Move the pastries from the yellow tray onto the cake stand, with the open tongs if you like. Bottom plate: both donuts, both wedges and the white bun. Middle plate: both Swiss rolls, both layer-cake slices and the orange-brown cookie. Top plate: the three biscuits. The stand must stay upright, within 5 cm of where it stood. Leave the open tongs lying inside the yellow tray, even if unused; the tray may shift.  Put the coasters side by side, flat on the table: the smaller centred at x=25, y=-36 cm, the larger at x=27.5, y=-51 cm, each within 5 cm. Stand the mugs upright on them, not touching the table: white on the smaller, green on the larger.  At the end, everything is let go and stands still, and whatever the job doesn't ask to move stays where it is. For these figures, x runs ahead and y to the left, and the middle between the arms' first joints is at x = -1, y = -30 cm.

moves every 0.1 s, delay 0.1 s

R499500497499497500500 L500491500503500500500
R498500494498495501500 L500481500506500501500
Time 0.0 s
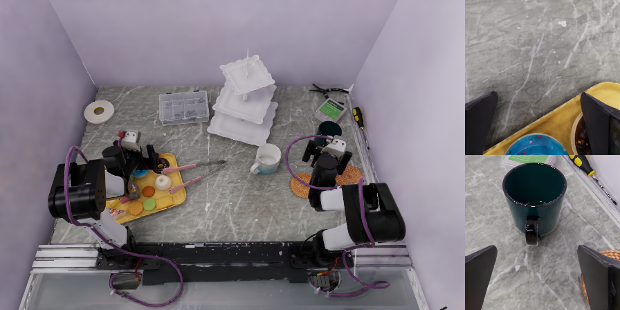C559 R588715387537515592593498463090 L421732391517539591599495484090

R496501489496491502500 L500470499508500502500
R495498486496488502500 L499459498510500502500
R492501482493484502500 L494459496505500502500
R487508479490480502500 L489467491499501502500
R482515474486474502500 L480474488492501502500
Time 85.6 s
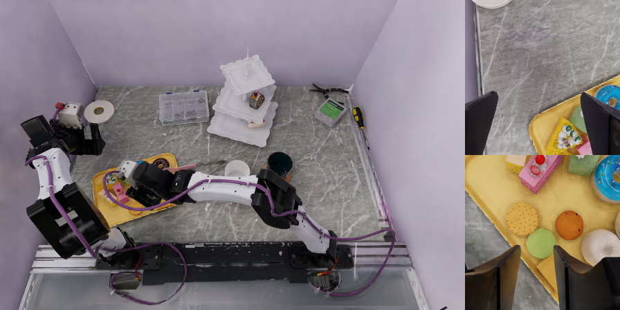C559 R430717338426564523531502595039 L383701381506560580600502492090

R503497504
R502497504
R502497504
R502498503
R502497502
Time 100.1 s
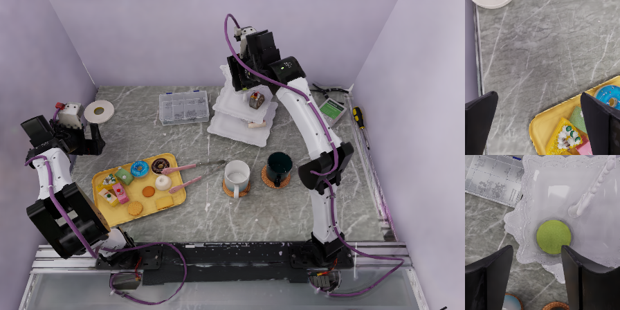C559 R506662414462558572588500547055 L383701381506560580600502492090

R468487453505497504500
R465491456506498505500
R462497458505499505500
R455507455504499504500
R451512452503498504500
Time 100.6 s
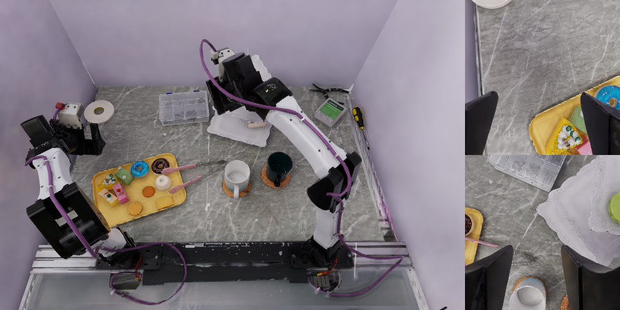C559 R492665394455558568583500556055 L383701381506560580600502492090

R448517450503498504500
R448517450503498505500
R449518452503499505500
R449518454503499506500
R447522456503498505500
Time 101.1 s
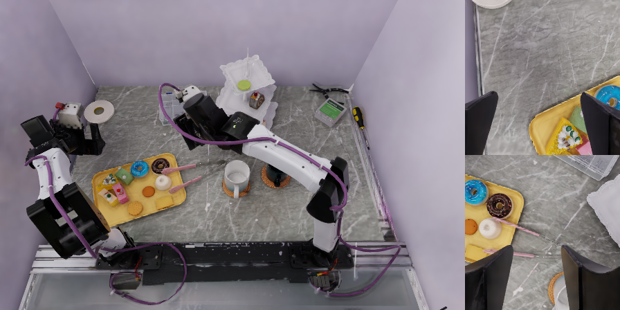C559 R470676371448559562576500565055 L383701381506560580600502492090

R445530458502498504500
R443542459501497502500
R442552460500497500500
R444555462500496499500
R445552464500496500500
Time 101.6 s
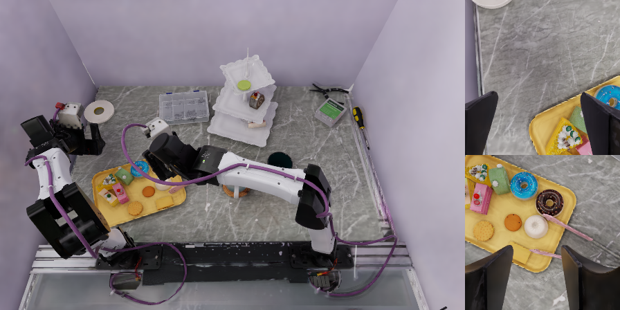C559 R449688351440556557569501573055 L383701381506560580600502492090

R449544469500496501500
R450535474501496503500
R454526479501496504500
R457523483502496504500
R463522487501496504500
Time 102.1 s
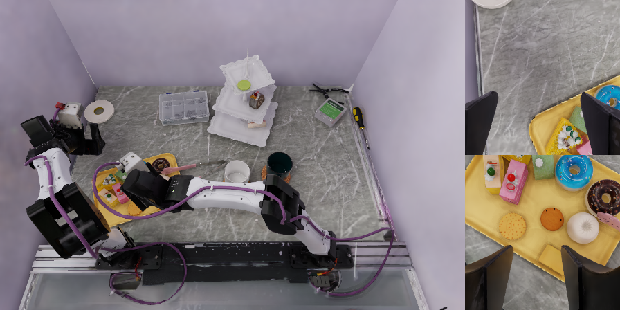C559 R432707338436559550561499579055 L383701381506560580600502492090

R468523489501496503500
R475521492501496502500
R478518494501496501500
R484510495501497501500
R488503496501497501500
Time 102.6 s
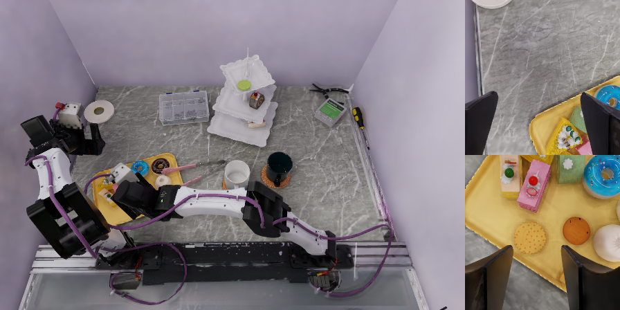C559 R423716336434558547558500581055 L383701381506560580600502492090

R492500496
R493498496
R494499496
R494499497
R495500497
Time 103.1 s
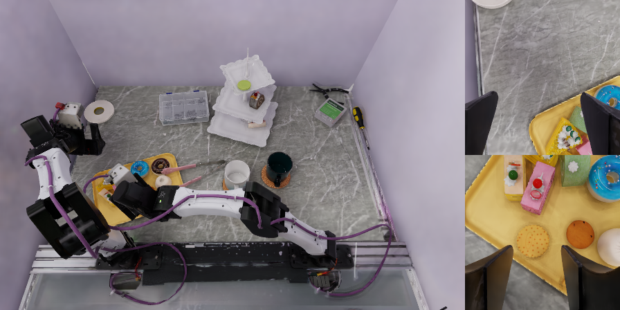C559 R422717335433558546557500582055 L383701381506560580600502492090

R496502498
R499504499
R500503500
hold
hold
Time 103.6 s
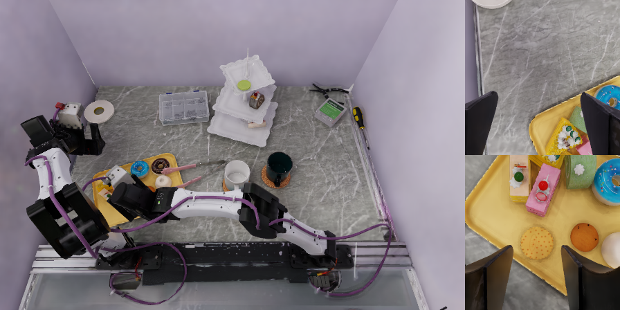C559 R420717334432557546556500583055 L383701381506560580600502492090

hold
R496508502500500500512
R492518503500500501512
R491527504500500501509
R493533503
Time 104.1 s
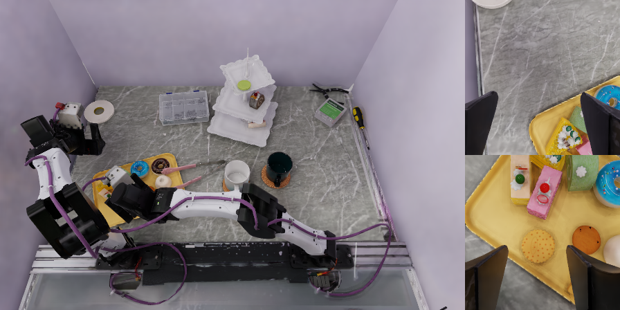C559 R419719335432557546556500583066 L383701381506560580600502492090

R496530503
R498527502
R502526502
R506528501
R507524501
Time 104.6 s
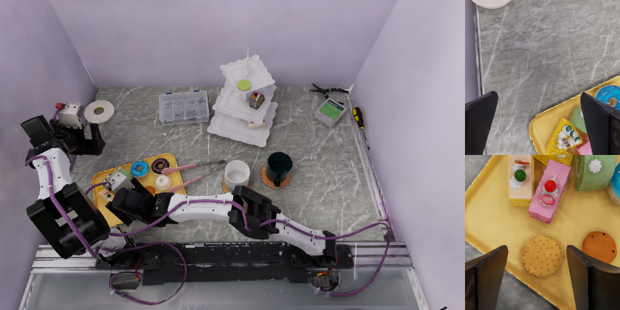C559 R416727335430555546556501583066 L383701381506560580600502492090

R506519501
R505513501
R505511501
R506511501499501497500
R507512501499501497500
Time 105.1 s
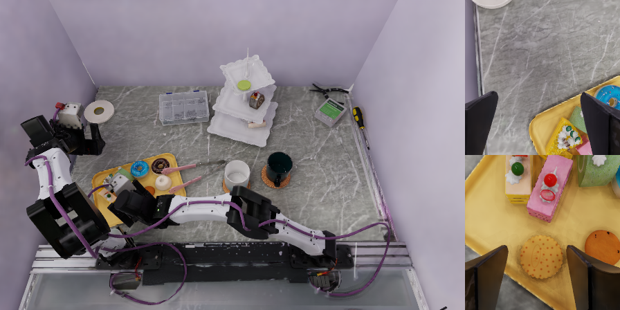C559 R416729335430555546556501583066 L383701381506560580600502492090

R507511501499501497500
R506510501499501497500
R503506500
hold
hold
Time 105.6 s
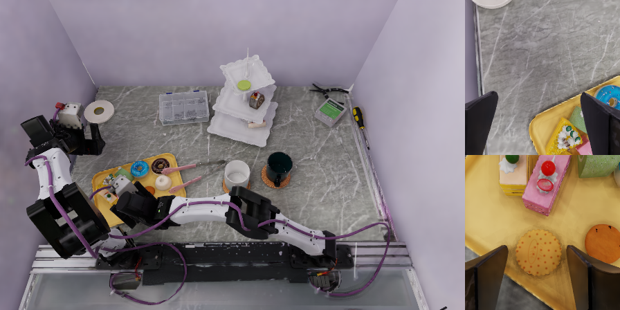C559 R418732335431557546556500583066 L383701381506560580600502492090

hold
R501500501500500499493
R501499500500500499493
R500499500500500500486
R499498500500500500486
R499497501500500501486
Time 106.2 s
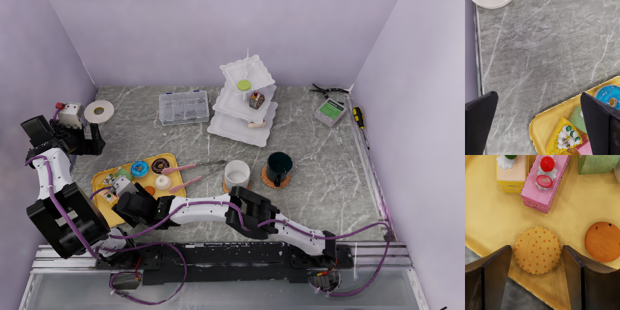C559 R418733335432558546556500583054 L383701381506560580600502492090

R499497501500500501486
R498497500500500501486
R498497500500500501486
R498497500500500501493
R499497500500500501493
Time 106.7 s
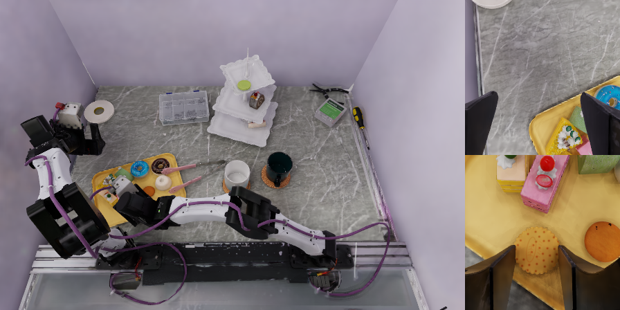C559 R418733335432558546556500583047 L383701381506560580600502492090

R498497500500500501493
R498497500
R498497500
R499498500
hold
hold
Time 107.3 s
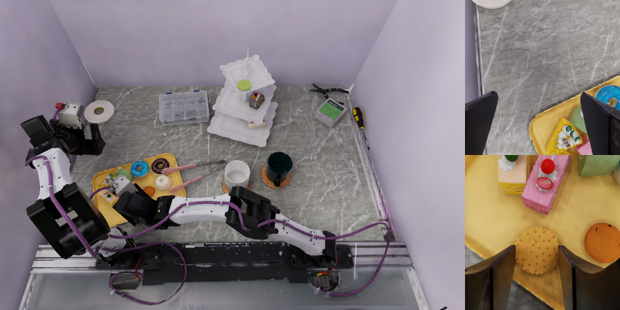C559 R418732335432557546556500583047 L383701381506560580600502492090

hold
R500490500500500502490
R500481500501500503490
R500466500501500505490
R500452499501500507490
R507439504502500508490
R513426507502499508490
R527419515502499508490
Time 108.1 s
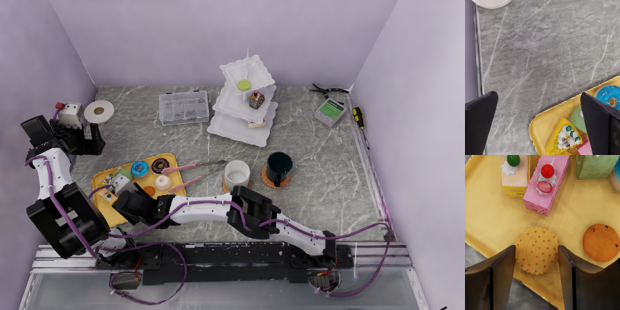C559 R418728335431556546556501583047 L383701381506560580600502492090

R538421523502498506490
R553430533503498503490
R561437539503498501490
R567443540503497499490
R568446537502496499490
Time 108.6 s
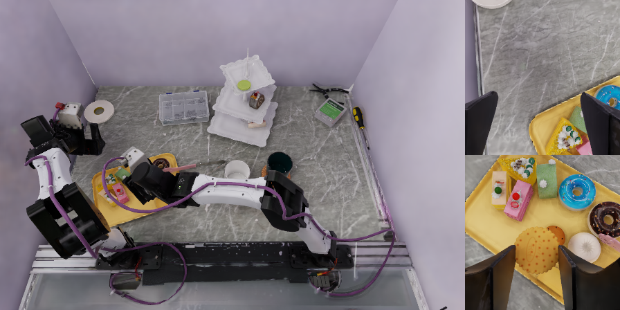C559 R432703345428550547556505582047 L383701381506560580600502492090

R569449536502495499490
R570452535502495498490
R570456534502495498490
R570460533501494497490
R571464532501493497490
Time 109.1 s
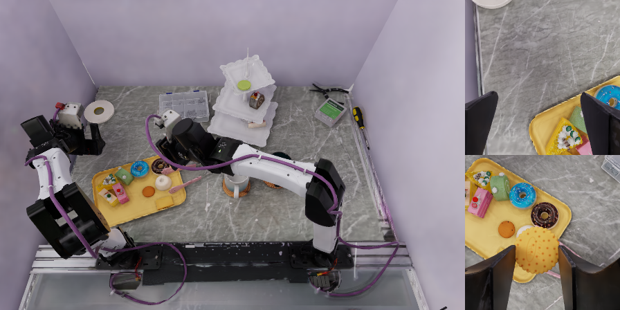C559 R456683364427548549558505581047 L383701381506560580600502492090

R571467532501493497490
R570467532501493498490
R568464532501493499490
R563460532502492500490
R560457531503492502490
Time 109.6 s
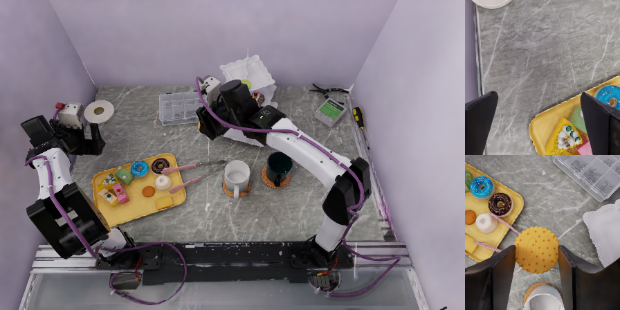C559 R483673383429551549559505581047 L383701381506560580600502492090

R555461528503492502490
R550470526502492501490
R545481525501492500490
R541491528499492499490
R540498531498493499490
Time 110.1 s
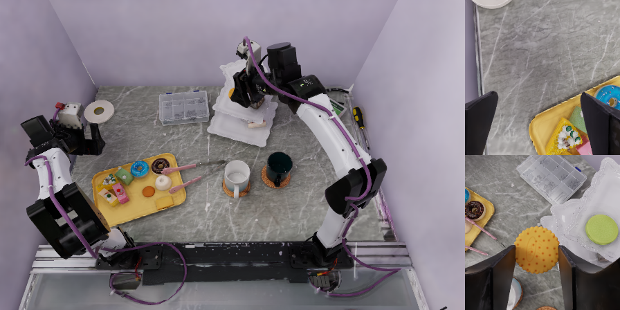C559 R505657400427544552559503581047 L383701381506560580600502492090

R540498533499494499490
R538498535500494500490
R534499535501495501490
R525504535502495502490
R518511533502495502490
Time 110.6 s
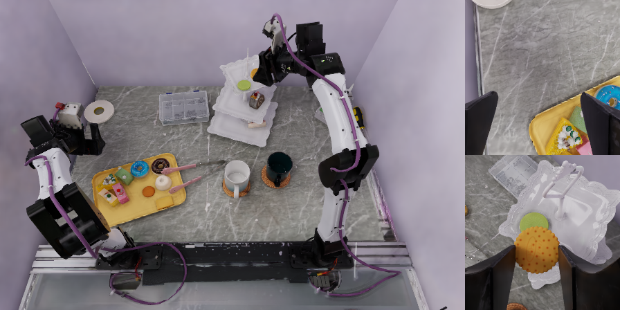C559 R522654418427543554560502580047 L383701381506560580600502492090

R506516526502495501490
R497518521503496501490
R491518513502496501490
R488515510504496501490
R490515505502496501490
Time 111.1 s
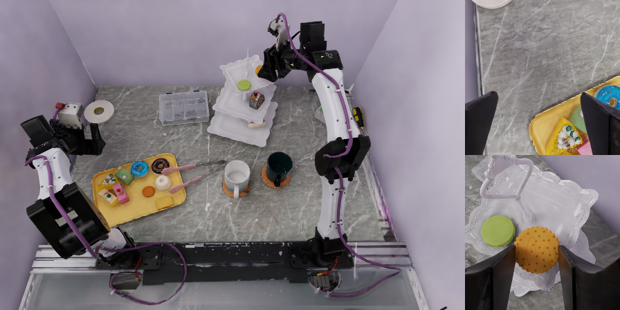C559 R525661428427542554560503580047 L383701381506560580600502492090

R492516501501496501490
R493509498501496501490
R494501496502497501490
R497497495
R498497494
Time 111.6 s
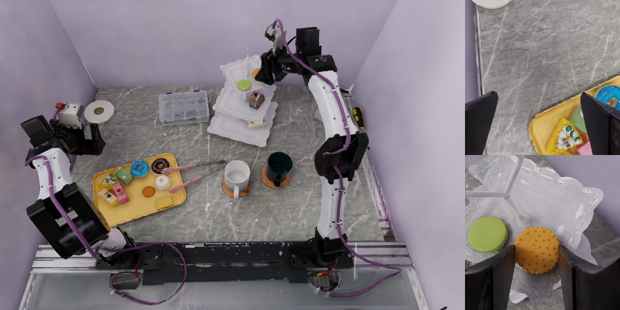C559 R523667431426542552559503581047 L383701381506560580600502492090

R498497494
R498497494
R499496494
R500496494
R500496495
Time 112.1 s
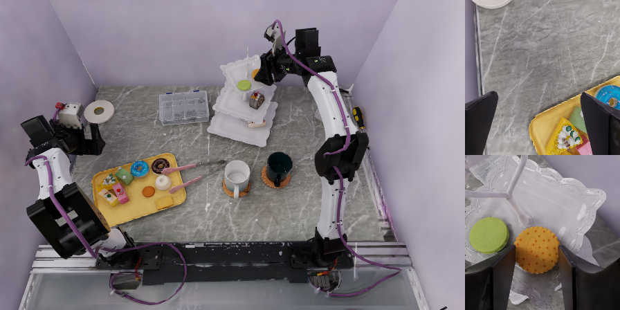C559 R523667430426542552559503581047 L383701381506560580600502492090

R500496496
R500495497
R500496498
R500496498
R500496499
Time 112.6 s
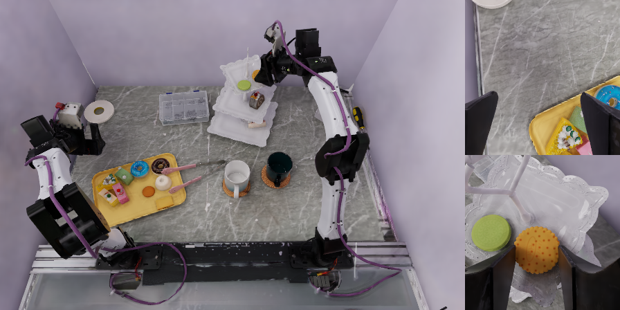C559 R523667429426542552558503581047 L383701381506560580600502492090

R500496499
R499498500
hold
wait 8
R500498500501499500514 L509502496501503500483
R500497500501500500512 L517504492503506500483
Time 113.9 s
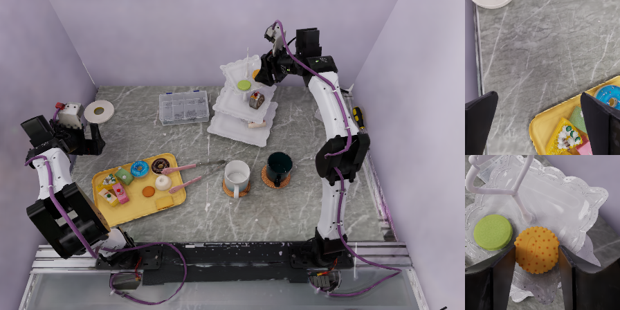C559 R523666429425542552558503581047 L383701381506560580600502492088

R503491498500500500510 L532507485505512499487
R506485497 L544506482508517499500
R510481492499502499500 L555504479511522499500
R513488490497504498500 L561505476513524499500
R519504482493508496500 L569508472514525498500
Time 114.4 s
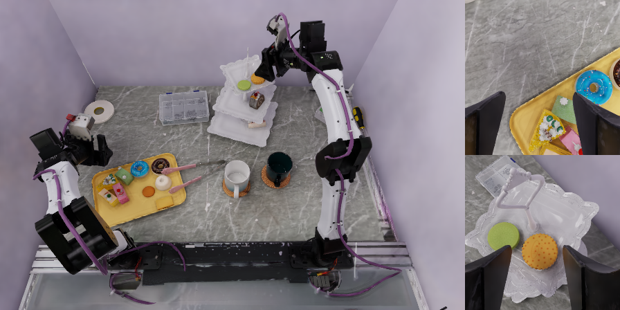C559 R523657427425538553558499582058 L394705374516556581598500480073

R526506474492511494500 L573510470514525496500
R533505463493512493500 L571511472513524496500
R537503457495512493500 L566511475512523496500
R541514452495512493500 L558513481511521496500
R544526450494512493500 L553515485509519496500
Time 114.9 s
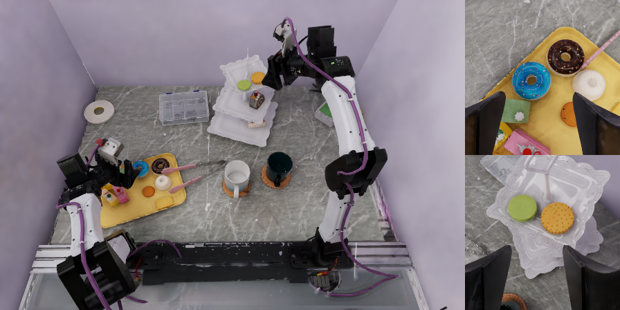C559 R530656413430545555563502578058 L420709363539544581589502455073

R545537446494512493500 L545517490507517496500
R546540444495512493500 L539516493505516496500
R546543441496513494500 L530515495503513496500
R545543439497513494500 L525515496501511496500
R543545440497513495500 L517511497500507496500
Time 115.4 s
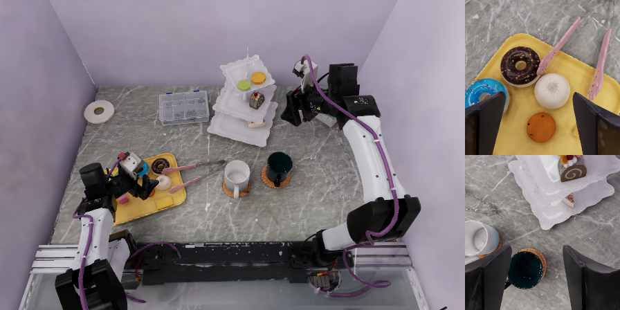C559 R545666385439553559571504570058 L435716359556537574579505438073

R541547440496513495500 L511507498499505497500
R538547445496513496500 L506502498500503498500
R535548447495512497500 L506501498500502498500
R531546451493511497500 L505501498499502498500
R526545454492509498500 L505502498499502498500
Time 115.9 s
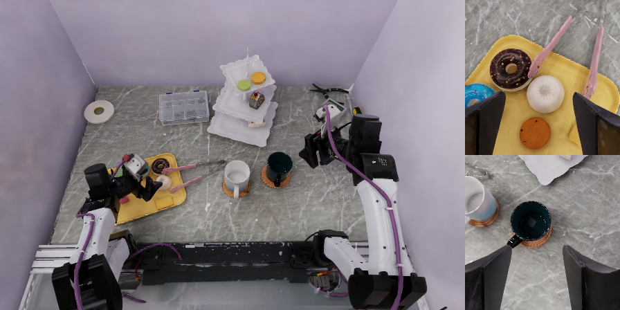C559 R558676361451553569581499559058 L438718359559537572576505436073

R520541460491507499500 L505503497499502498500
R516540464491506501500 L504502497
R513535473491505501500 L503502498
R512531479492505502500 L501501499
R507526488492502502500
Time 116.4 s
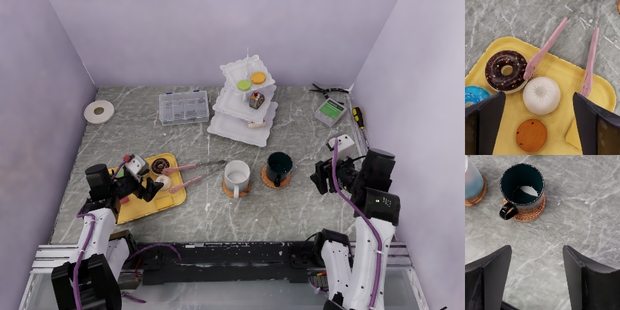C559 R567684347461552576587496548058 L439718359560536571575503434073

R503523493491501503500
R500519496492499503500
R499518498492499503500
R500517498492500503500
R501517499492500503500
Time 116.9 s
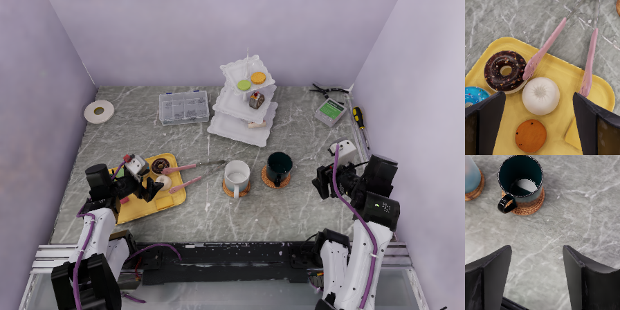C559 R568686344462553575588496548058 L439718359561536571575503434073

R501515499493501503500
R501511500495501502500
R501506499
R500501500
hold
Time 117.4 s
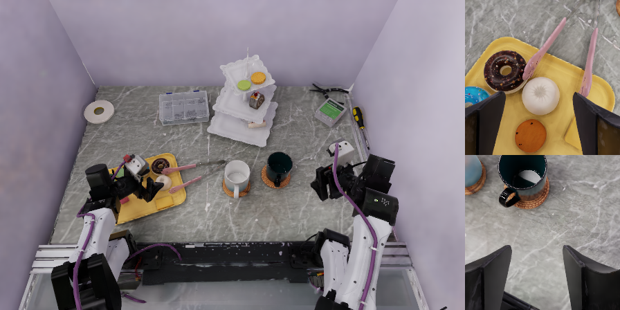C559 R568690344460557572588501548058 L439718359561536571575503434073

hold
L503511504500502500493
L506521508501505500493
L506528510503505501495
L503526512507504502500
L499516514511502503500
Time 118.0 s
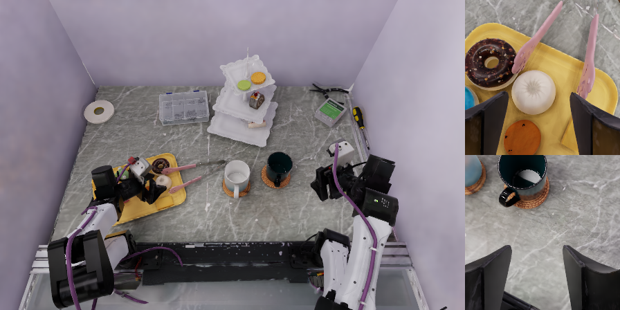C559 R568690344460557572588501548058 L441728358564540566573496432067

L497508516513501504500
L501504515510501503500
L505504513507501502500
R502499501 L504502509504501502500
L501501506
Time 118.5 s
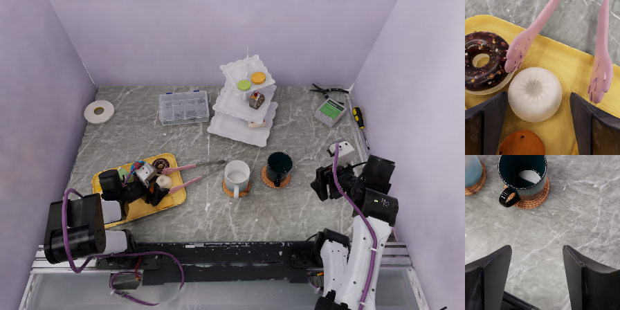C559 R568690344461557572588501547058 L443734360566536566571500429067

L497501504500497501500
L497501503500497501500
L497501503500497501500
L497501503500497501500
L497501503
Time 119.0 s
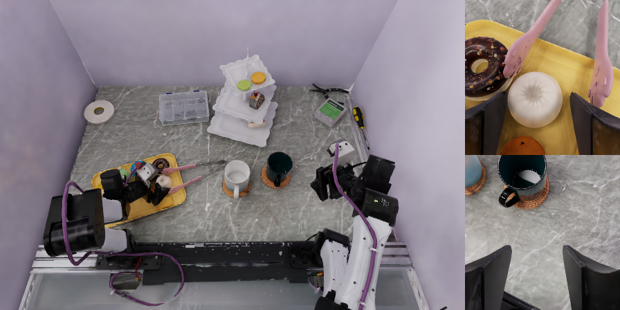C559 R568690344461557572588501547058 L443734361566536566571501429067

L497501502
L498501501
hold
hold
L500500500500500500493
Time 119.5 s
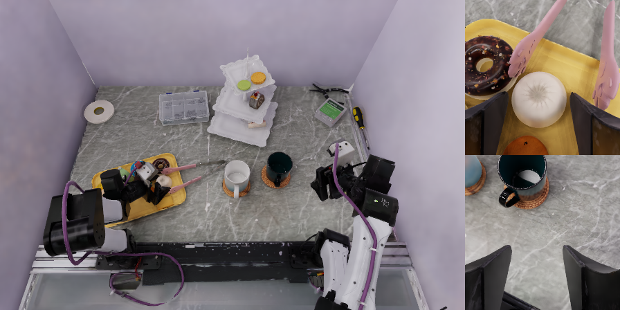C559 R568690344461557572588501547058 L443734362564536568572502431067

L500501499499500500493
L500500499499500500486
L501500499499501500486
L501500499499501500486
L501500499499501500486
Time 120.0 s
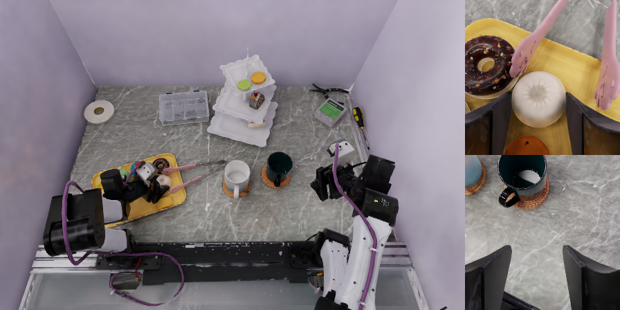C559 R568690344461557572588501547058 L442734362564536568572502431055

L501501499499501500486
L501500499500501500493
L501500499500501500493
L500500499500501500493
hold
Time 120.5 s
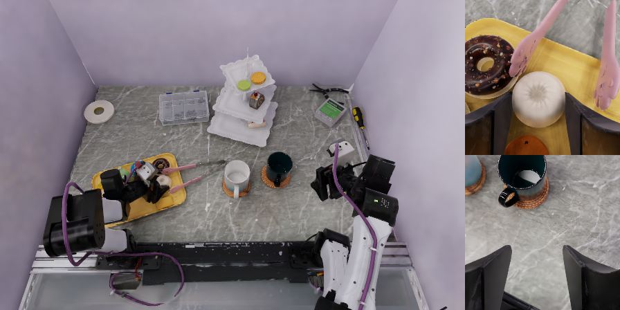C559 R568690344461557572588501547058 L442734362564536568572502431054

hold
hold
hold
L501497499
L501493498
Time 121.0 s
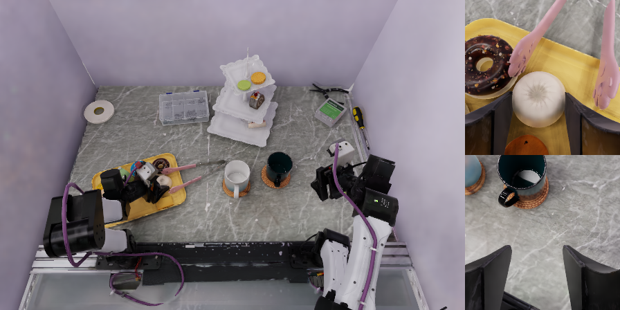C559 R568690344461557572588501547058 L443734362564536567572502430054

L500487496
L499481495499500499490
L498474495
L497471495499500499490
L496469497499498499490
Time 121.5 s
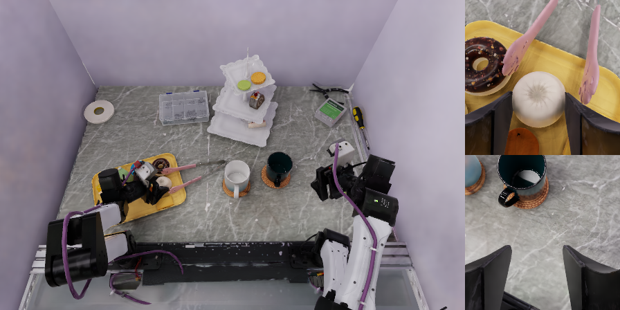C559 R568690344461557572588501547058 L443730359565538566572500430054

L496468499498497499490
L505465510501495499490
L513461522504494499490
L525465534506493499490
L532467543508491498490
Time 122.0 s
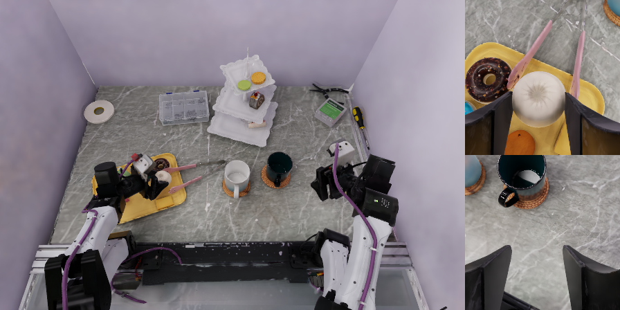C559 R568690344461557572588501547058 L447719359565538566571500430054

L535470553511489497490
L536472559513487496490
L540473564515486495490
L543471568518485493490
L545471569520485492490
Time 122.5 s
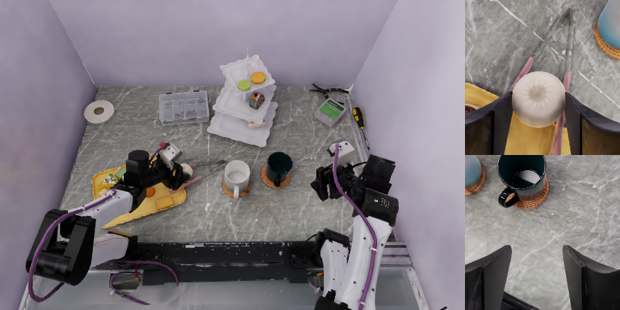C559 R568690344461557572588501547058 L464722368565543563571497429054

L545472568520485490490
L543473565519485489490
L542473563519486489490
L541474559519487488490
L539476556518487488490
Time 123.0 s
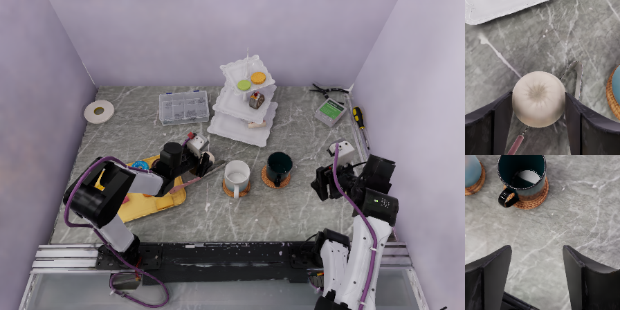C559 R568690344461557572588501547058 L482727385560539570575501434054

L535478550517488489490
L531478545516489489490
L525478537514490490490
L520478532512492490490
L513474525512493490490
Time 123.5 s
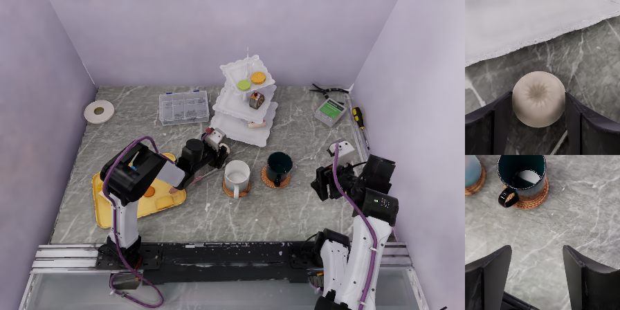C559 R568690344461557572588501547058 L495732397557533575579503439054

L507472520511494491490
L504471516510494491490
L503471515510495492490
L504471515510495492490
L504471514510495492490
